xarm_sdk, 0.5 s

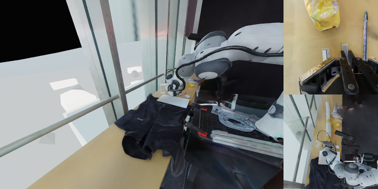R 564 -382 16, -10 -64 -76, -99 16 0, 10. Camera 305 591 467, 60 -68 -42, -77 -63 -8
arm.set_servo_cartesian([563.8, -382.1, 16.4, 180.0, -40.4, -99.1])
arm.set_gripper_position(100)

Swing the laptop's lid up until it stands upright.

arm.set_servo_cartesian([565.8, -372.8, 29.9, 179.7, -40.4, -98.7])
arm.set_gripper_position(234)
